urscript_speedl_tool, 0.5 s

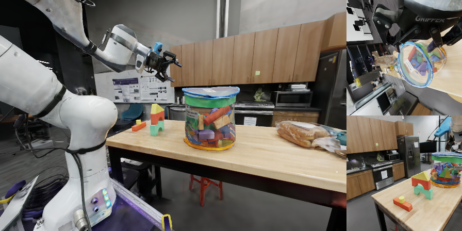R 27 -72 673, 87 49 2, -42 72 55, 88. Camera 308, -1 21 98, 100 4 0

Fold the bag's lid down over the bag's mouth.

speedl(in_tool([-0.002, -0.001, -0.001, 0.00, 0.00, 0.00]), a=5)
rq_move(0)
